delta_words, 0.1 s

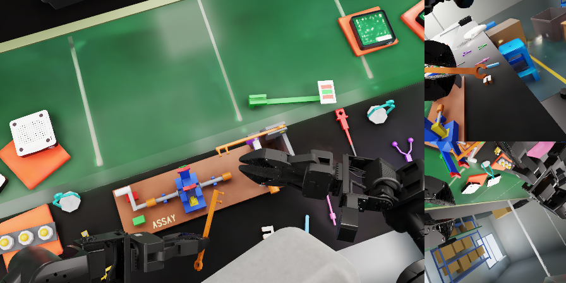R 64 845 211, -98 11 18, -1 -88 47, 19. L -20 978 78, 80 56 20, -59 74 31, 10. Camera 1142, 0 96 29, 100 0 0

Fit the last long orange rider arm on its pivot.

R right 0 open 1 L left 8 down 26 near 5 tipaway 3 ccw 1 tipleft 5 close 10
